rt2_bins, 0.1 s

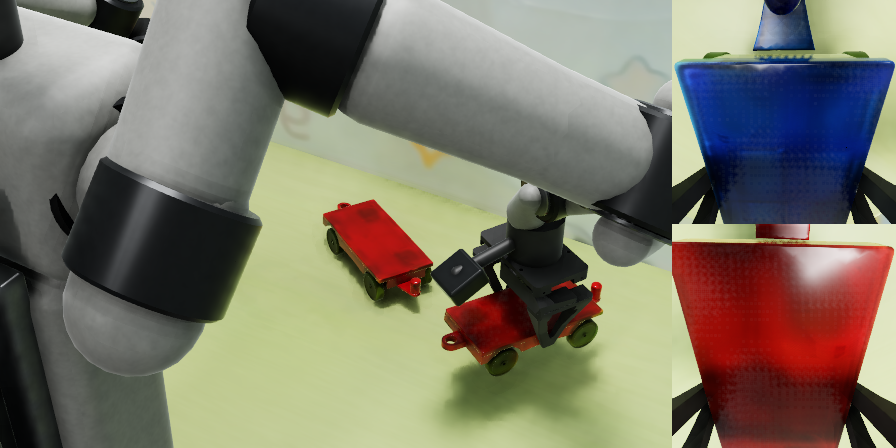R 428 -221 84, 4 -2 -100, 54 84 0, 75. L 459 257 81, 5 1 -100, -64 77 -3, 74. Camera -364 -460 792, 69 42 -59, 52 -86 0

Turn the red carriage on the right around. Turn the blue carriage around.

0 121 128 128 127 129 166 59 119 125 128 128 128 90 63
